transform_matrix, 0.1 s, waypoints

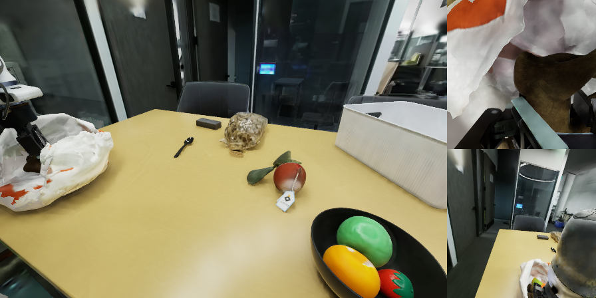R 317 339 64, 9 -10 -99, 40 91 -6, 55. Camera 139 -360 340, 78 41 -46, 46 -89 -2
matrix: -0.911 0.403 0.088 0.317 0.395 0.913 -0.102 0.339 -0.121 -0.059 -0.991 0.064; gripper: 0.055

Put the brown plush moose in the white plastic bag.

matrix: -0.900 0.433 0.049 0.314 0.430 0.901 -0.053 0.348 -0.067 -0.026 -0.997 0.044; gripper: 0.016
